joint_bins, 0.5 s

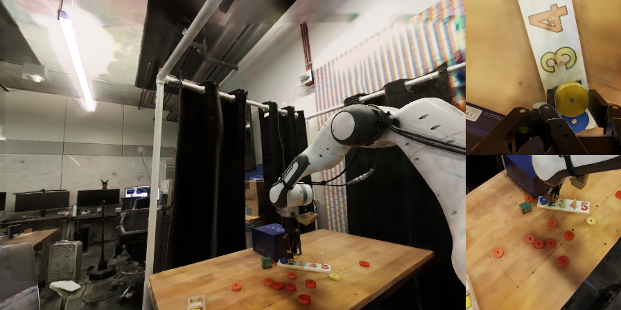R joints -8 24 0 -107 0 131 -33, 633 -79 50, 0 0 -100, -43 90 0, 35. Camera -84 503 379, 90 -40 14, -40 -92 -5

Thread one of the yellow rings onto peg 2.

128 128 128 128 128 128 128 0
